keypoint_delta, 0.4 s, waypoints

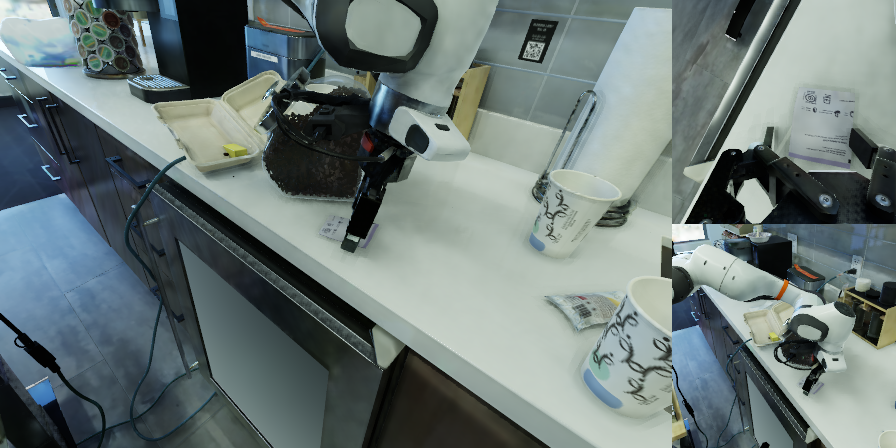R 50 296 405, -22 97 1, 21 4 98, 82. Camera 303, 5 57 82, 100 -8 0

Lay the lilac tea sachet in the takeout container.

R502501506504504500502498510
